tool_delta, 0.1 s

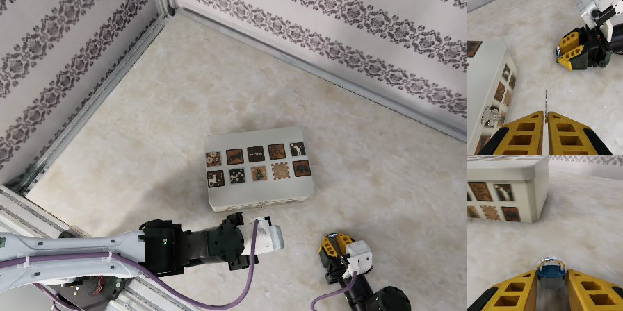R 238 734 54, -25 30 92, 96 0 27, 23. L 73 640 54, 80 57 17, 19 3 -98, 1. Camera 752, 1 94 34, 100 -1 0

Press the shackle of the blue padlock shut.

R500500500500500500493 L525500457496511501499
